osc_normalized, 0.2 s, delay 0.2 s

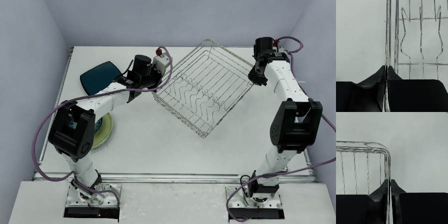R 440 -347 160, 45 -34 -82, -64 -77 -4, 4. L 439 63 158, 67 -50 -55, -65 -76 -10, 4. Camera -164 16 962, 49 1 -87, 1 -100 0

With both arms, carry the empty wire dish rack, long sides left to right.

[-0.123, 0.077, -0.008, 0.035, 0.026, -0.128, 1.00, 0.072, 0.048, -0.002, -0.001, 0.004, -0.130, 1.00]
